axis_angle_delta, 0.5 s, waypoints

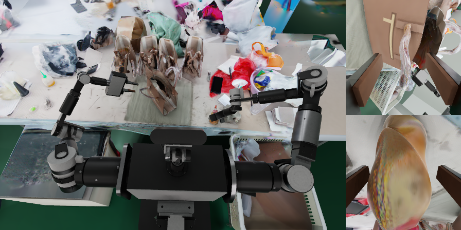R 469 -254 58, 37 18 -91, -44 90 0, 74. L 560 274 233, 27 -79 -56, 39 -44 81, 46. Camera -176 11 1160, 51 2 -86, 3 -100 0

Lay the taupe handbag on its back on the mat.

right position: -2.3 -1.1 8.0; rotation: -0.95 -0.28 -0.10 0.3; gripper: 7.4
left position: 0.0 0.0 0.0; gripper: 4.6
